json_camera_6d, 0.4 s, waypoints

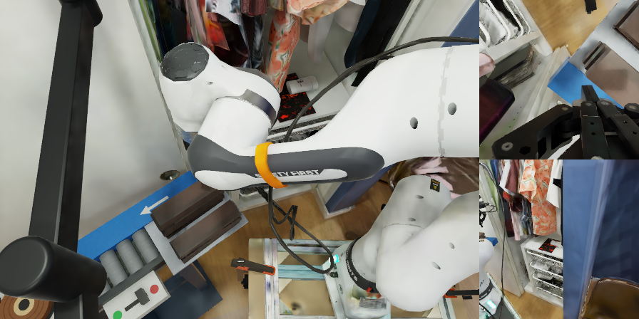R -71 2 750, 1 39 92, -26 89 -38, 0. Camera 968, 0 -45 -89
{"arm": {"position": [-0.071, 0.002, 0.750], "rotation": [0.965, 0.239, -0.109, -0.263, 0.888, -0.379], "gripper": 0.000}}

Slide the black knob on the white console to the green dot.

{"arm": {"position": [-0.137, 0.136, 0.694], "rotation": [0.973, -0.215, 0.082, 0.230, 0.877, -0.422], "gripper": 0.000}}
